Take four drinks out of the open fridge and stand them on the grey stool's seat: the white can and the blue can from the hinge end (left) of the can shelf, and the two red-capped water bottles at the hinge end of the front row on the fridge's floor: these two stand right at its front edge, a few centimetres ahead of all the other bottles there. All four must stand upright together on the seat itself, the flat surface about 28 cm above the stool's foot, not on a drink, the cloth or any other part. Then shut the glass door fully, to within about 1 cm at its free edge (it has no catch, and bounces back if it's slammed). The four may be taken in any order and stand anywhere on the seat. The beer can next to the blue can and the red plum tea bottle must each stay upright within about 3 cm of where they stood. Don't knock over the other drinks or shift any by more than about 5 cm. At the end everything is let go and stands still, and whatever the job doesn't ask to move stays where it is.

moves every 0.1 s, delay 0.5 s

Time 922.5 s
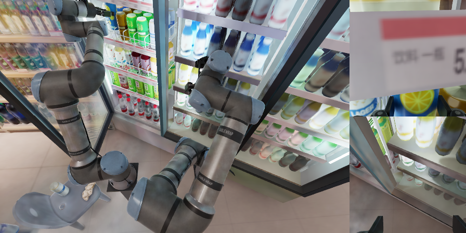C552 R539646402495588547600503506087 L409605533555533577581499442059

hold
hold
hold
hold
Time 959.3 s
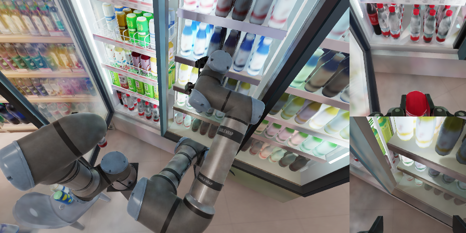C552 R539646402495588547600503506087 L383723394521576561594500467028

L437550421501466500490
L439557423501467500490
L440562424502467500490
L445568424502468500490
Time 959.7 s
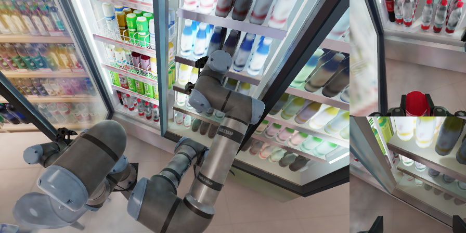C552 R539646402495588547600503506087 L374724370511577563599500483028

L449572424502468500490
L455577425501469500490
L459580426501470500490
L465585429500472499490
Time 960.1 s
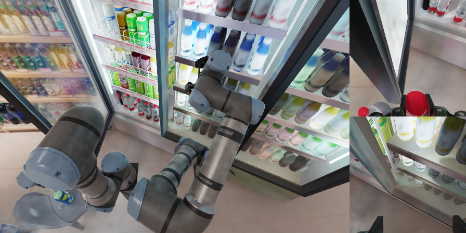C552 R539646402495588547600503506087 L359735350493576564599500511028

L469589432500473499490
L476594441500476499490
L481598449500480500490
L488589463501485500490
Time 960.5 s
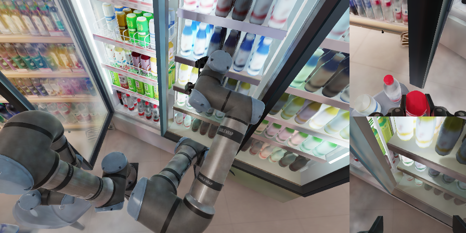C552 R539646402495588547600503506087 L346751332476576561593500537028

L493579474501490500490
L497561485501494500490
L499547491500496500490
L500531496
